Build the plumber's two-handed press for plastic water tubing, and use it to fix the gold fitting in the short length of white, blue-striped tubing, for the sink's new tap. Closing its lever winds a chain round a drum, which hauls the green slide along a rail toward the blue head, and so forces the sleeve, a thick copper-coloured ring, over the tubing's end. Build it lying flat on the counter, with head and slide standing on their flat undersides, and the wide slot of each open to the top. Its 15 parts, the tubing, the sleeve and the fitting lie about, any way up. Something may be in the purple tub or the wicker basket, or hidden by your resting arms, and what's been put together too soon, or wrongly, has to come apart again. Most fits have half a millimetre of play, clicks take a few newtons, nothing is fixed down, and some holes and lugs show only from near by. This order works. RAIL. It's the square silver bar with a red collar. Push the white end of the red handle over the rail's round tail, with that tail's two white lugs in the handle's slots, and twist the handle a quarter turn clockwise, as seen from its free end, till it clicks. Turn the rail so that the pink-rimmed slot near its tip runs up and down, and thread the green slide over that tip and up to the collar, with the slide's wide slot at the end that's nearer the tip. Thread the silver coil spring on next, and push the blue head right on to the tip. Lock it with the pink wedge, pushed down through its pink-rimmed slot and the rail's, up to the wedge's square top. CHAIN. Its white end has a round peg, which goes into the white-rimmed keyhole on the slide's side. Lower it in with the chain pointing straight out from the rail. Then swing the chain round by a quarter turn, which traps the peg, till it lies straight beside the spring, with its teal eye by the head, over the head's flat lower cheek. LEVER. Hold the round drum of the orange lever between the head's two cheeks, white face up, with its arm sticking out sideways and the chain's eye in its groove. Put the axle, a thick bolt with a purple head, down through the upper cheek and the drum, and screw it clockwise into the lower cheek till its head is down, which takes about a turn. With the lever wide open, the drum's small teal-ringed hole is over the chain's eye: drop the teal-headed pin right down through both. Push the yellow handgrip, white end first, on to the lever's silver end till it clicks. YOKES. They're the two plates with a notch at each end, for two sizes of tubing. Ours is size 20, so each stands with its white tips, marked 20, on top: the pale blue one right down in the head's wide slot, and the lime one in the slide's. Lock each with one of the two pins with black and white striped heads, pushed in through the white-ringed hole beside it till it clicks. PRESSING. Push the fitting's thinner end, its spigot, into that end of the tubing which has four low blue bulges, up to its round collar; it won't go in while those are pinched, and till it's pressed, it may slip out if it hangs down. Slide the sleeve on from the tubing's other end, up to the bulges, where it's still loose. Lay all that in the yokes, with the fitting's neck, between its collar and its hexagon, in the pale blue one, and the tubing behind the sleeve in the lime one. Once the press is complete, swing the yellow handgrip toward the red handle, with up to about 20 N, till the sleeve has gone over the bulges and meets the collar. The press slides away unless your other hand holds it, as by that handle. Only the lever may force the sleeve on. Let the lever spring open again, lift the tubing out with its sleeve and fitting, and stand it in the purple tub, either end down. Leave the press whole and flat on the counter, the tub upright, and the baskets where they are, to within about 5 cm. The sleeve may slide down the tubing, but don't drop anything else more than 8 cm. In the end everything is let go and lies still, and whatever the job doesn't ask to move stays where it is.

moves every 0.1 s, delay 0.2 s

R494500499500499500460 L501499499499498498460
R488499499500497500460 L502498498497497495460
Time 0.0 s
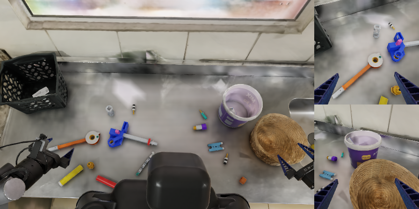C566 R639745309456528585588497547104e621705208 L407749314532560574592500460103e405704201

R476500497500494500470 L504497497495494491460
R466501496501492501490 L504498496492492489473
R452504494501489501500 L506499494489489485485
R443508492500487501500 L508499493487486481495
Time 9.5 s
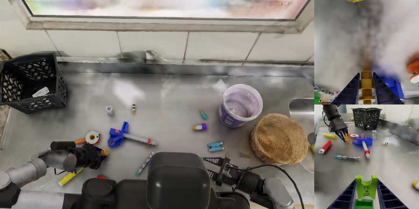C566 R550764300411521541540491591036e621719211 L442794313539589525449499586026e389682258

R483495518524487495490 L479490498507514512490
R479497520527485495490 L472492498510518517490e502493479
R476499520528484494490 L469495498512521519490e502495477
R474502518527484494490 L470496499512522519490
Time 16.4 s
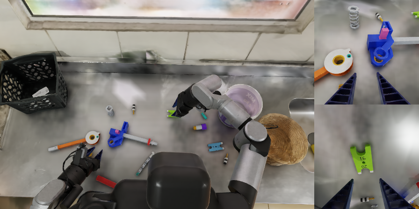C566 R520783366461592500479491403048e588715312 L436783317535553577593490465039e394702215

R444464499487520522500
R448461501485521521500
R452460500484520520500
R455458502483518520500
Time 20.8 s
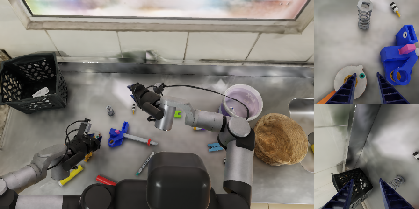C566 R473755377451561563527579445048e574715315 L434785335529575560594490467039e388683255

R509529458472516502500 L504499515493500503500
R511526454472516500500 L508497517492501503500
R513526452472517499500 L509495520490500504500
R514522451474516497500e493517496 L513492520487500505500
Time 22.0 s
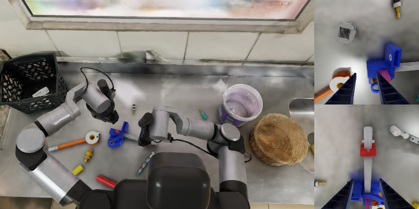C566 R486782330479598506474500403049e568727313 L450775346504600495596495473039e411692302

Re503492503 L513495489477499509500e558507532
R500499502 L509499490481499507500e550506523
L505500494486499506500
L502502496491499504500
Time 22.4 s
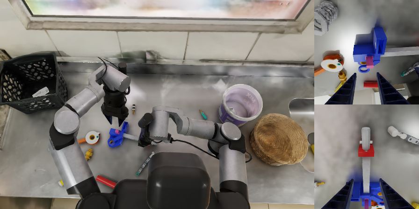C566 R486782330479598506475500403049e568726313 L457772342492593463596498474039e431695315

L502504497494499503500
L500504498497500502500
L501503498
hold
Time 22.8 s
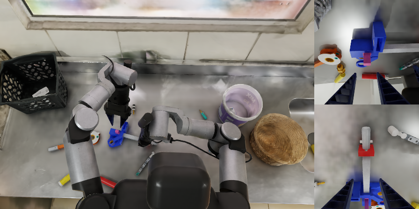C566 R486782330478597506475500403049e568726313 L457773341488589455597500475039e441698318

hold
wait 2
R500504500500500500492 L499504498
R500507500500500500492 L499508497
R500515500500500500495 L498515495
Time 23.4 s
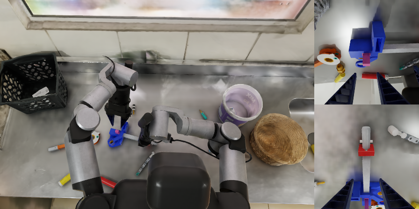C566 R486782330478597506475500403046e569726313 L458774340488588455597500474039e441699318

R499521500 L498520494500499500500
R498522499 L497520493
R497519499 L497518494e500500500
R498513499 L498512496e503497501
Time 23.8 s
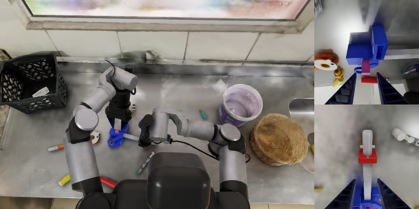C566 R486789330478597506474500403041e569728312 L457781338488588455597500475039e440701318

R499508499 L497506499
R498503499 L501502500
R498501499
hold
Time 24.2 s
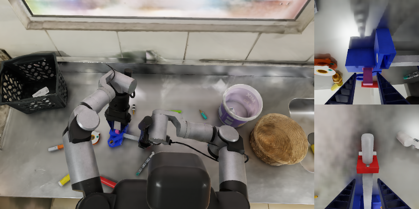C566 R485793330478597506474500403041e568730312 L456784337488588455597500475039e439701318

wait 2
R499500500500500500460 L501500499500500500460
R500500500500500500460 L500500499500500500460
R500500500500500500474 L500500500500500500474
R500500500500500500486 L500500501500500500485
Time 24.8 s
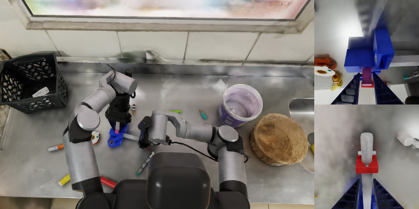C566 R485793330478597506474500403021e568731311 L457784337488588455597500475021e440701318

R500500500500500500486 L500500500500500500485
R500500499500500500486 L500500500500500500485
hold
hold
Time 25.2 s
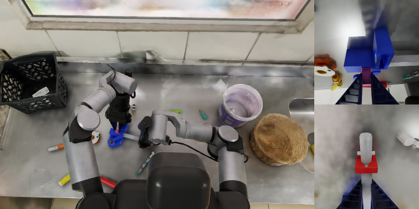C566 R485793330478597506474500403016e568731311 L457784337488588455597500475016e440701318

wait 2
L500498500
L500497500
L500493500
L500490500
L500486500
L500484500
L501487500
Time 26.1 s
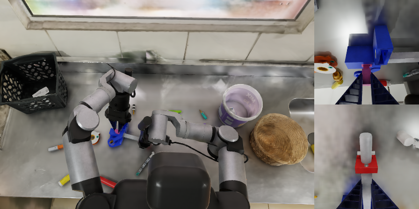C566 R485793330478597506474500403016e568731311 L456782337488588455597500475016e439699318

L501491500
L501495500e503492500
L500497500e503494500
hold
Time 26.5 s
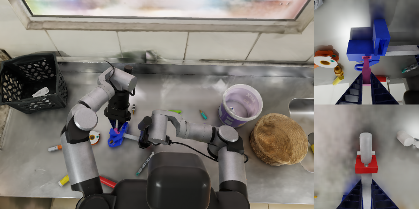C566 R485793330478597506474500403016e568731311 L457777337489588454597499475016e439697318

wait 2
R501500500
R503500500
R506500499
R509500499
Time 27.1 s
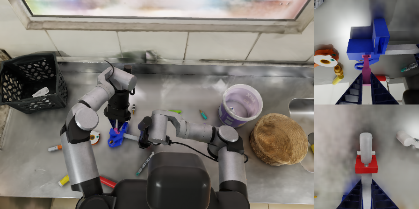C566 R485793330478597506474500403016e569731311 L456777337488588454597500475016e439695317

R513500498
R516500497
R517500497
R517500497
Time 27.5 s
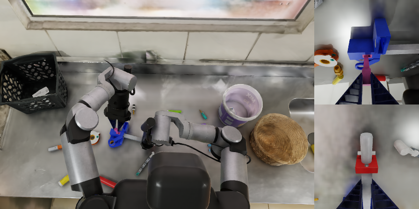C566 R490793329478597506475500403016e573731311 L457777337488588454597500475016e439695317

R517499498
R516498498
R512498498
R509498499
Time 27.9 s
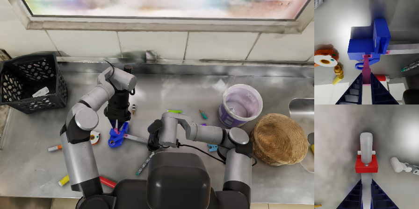C566 R497793327479598505474500403016e579732309 L457777337488588455597500475016e439695317

R504498501
R501498502
R499498502
R499498502
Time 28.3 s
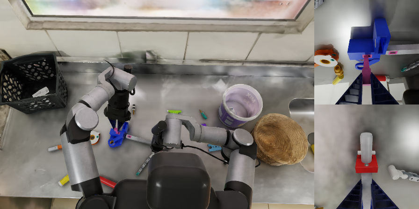C566 R499793326479598505475500403016e582732309 L457777337488588455597500475016e439695317

R500498503
R500498503
R500499502
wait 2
R501497501 L500498500
R503494500 L500496500
R505489498500498500490 L499492501501500500490
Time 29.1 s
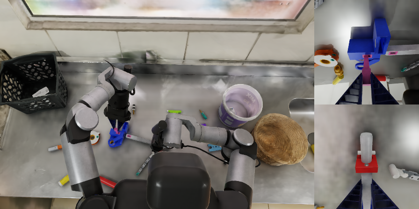C566 R499793326478597505474500403016e583731309 L457777337488588455597500475016e439695317

R506485496500495500490 L498490501502500499490
R506482494501489500490 L495489502506501498490
R506481491501484500490 L493490504510502497490
R505482489500478500490 L489493506515504496490
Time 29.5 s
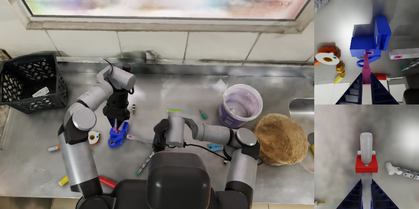C566 R502787324478597503483500402016e584728309 L455774338489590459597500474016e435691315

R505484488500473500490 L486497507519504494490e460472472
R507487488500471500490 L482501507523505492490e451475462
R508490488500469500490 L478505507526506492490
R511491489500468499490 L478507506527507491490
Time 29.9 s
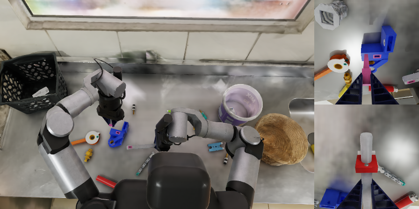C566 R503781319478597496516500401016e585725310 L450772342495598482595500470016e421683307

R513491490501469499490 L479508506527507490490
R515491491501468500490 L480510506526506489490
R517492493500468500490 L480513504524505489490
R519492496500469499490e500480504 L481513503522505489490
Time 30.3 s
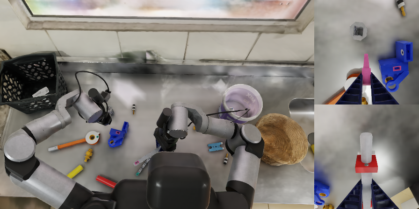C566 R509777314483598486565500424016e585720312 L439775349512595527592500460016e399681284

R521492498500468499490e501476505 L482514503520504490490
R523494502501468499490 L483513503517503491490
R524495502500469499490 L484513502514503492490
R524495504500469499490 L484511503513502493490
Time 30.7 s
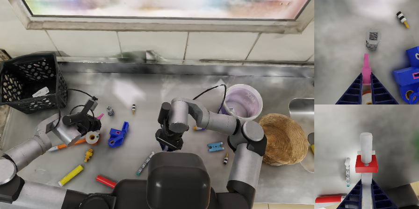C566 R517774312491598480593501463016e585714313 L432780353529580553588500453016e390684268

R525495507500468499490e500479502 L484511502512501494490
R524496511500468499490e500475502 L486511502510501494490
R524496515501469498490 L488511502509502494490
R523496515501469498490 L491510502508503494490
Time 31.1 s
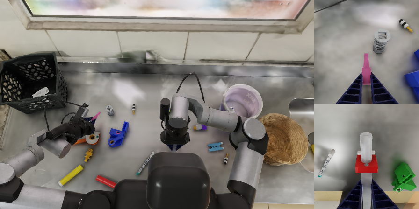C566 R525772314500598478600501505016e584709314 L427782355536566566587501451016e389686266

R522497517501469499490 L489511501506502496490
R520498519500469499490e498483500 L492508501504501497490
R519498522500469499490e498480500 L495506500503500498490
R517497525501470499490 L498504500
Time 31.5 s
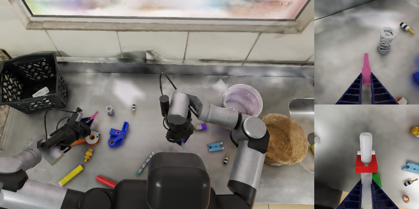C566 R535770321511598482583501556016e584704314 L424786356544555571585499448016e389689270

R516498525501470499490 L499503499
R513498526500469499490
R511499527500469499490e497485500
R507500527501471499490e496483499
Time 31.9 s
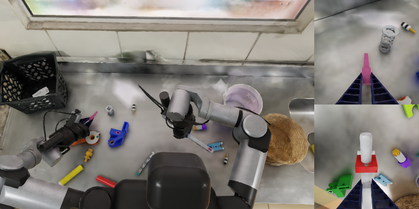C566 R541769332517598490548501588016e583699314 L423787356544553572585500448016e389690271

R507500527501472499490
R505501524501476499490
R503501519500481499490
R502501513500487500490e498487499
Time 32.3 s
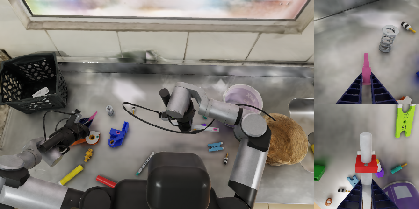C566 R543769342520598498508500600016e582694314 L423787356544553572585500448016e389690271

R501501509500491500490e498484498
R504499505501496498490
R502500501
hold
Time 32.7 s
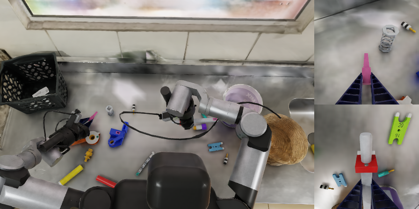C566 R543769347519598502494500600016e581691314 L423787356544553572585499448016e389690271

hold
hold
hold
hold
hold
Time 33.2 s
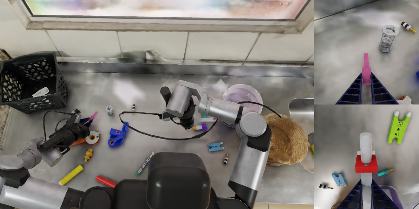C566 R544769346520598502494500600016e581691314 L423787356544553572585499448016e389690272

hold
L500503500
L500506500
L500511500
L499514500499500501490
L499514499
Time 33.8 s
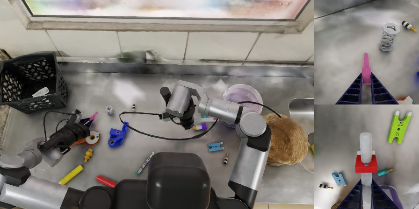C566 R544769346520598502494500600016e581691314 L423789356544553572586499448016e390692273

L499511500
L500507500
L500504500
hold
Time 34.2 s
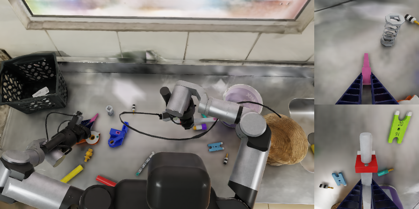C566 R544769346520598502494500600016e581691314 L423794356544554572586499448016e390694276

hold
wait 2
L500499500500501500514
L500500500500501500514
L500500501500500500512
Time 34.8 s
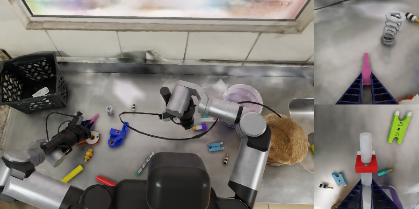C566 R544769346520598502494500600016e581691314 L423794356544555571585499448017e391694277

hold
L500497498
L498494496
L497490494
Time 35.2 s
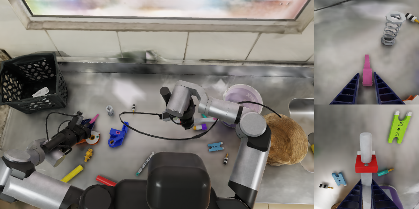C566 R544769346520598502494500600016e581691314 L423794356544554571585499447028e390694276

L498488491500502500500
L501484487500504500500
L501483485499505501500
L505484482499508501500
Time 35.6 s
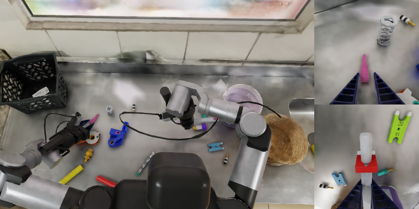C566 R544769346520598502494500600016e581691314 L423789352547555570583499445028e389691271

L507486480500510501500
L509489477499512501500
L512490475499514501500
L514490471499516501500
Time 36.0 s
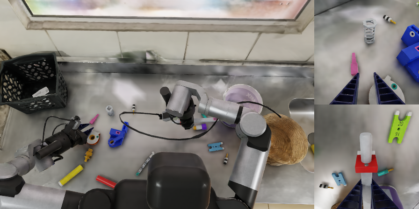C566 R544769346520598502494500600016e581691314 L426784343555557561574499433028e388687263

L515490467499518501500
L518490462499521502500
L521492457499523503500
L523494452499526503500
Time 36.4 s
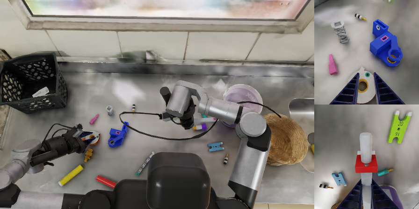C566 R544769346520598502494500600016e581691314 L432780328568559542553500415028e387686256

L525495448499528503500
L526499444499530503500
L527502442499531503500
L526506444499530503500
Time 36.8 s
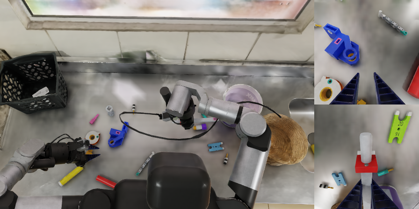C566 R544769346520598502494500600016e581691314 L442779306577563511514501401028e388685253

L525508447500528503500
L521508456500523503500
L517508464500519502500
L512507476500513501500
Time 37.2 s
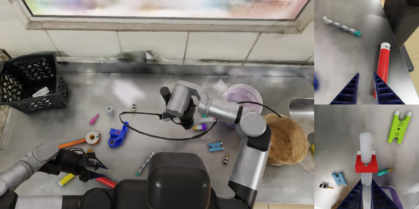C566 R544769346520598502494500600016e581691314 L451782284572567481474500403028e388685254

L508505484500509501500
L503503492500504501500
L501501498
hold
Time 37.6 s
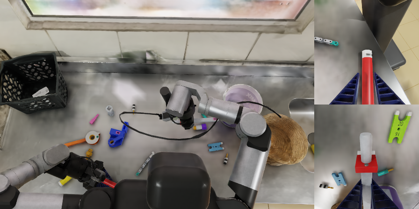C566 R544769346520598502494500600016e581691314 L454784277567568472461500408028e388685257

hold
L501504500500500500519
L503508499500500500519
L506514497500500500511
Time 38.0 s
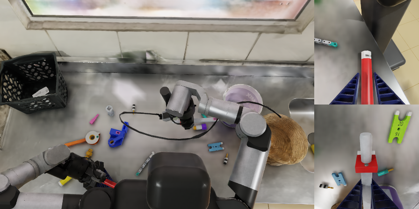C566 R544769346520598502494500600016e581691314 L454785277567568472461501408036e388685258

L508519496
L508519495
L506517495
L503512497
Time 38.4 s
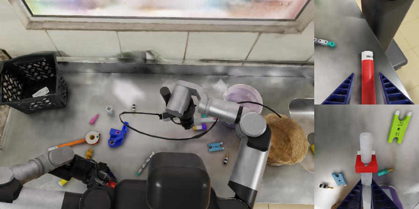C566 R544769346520598502494500600016e581691314 L457790276567568472461501408047e388687262

L501507498
L500503499
hold
hold
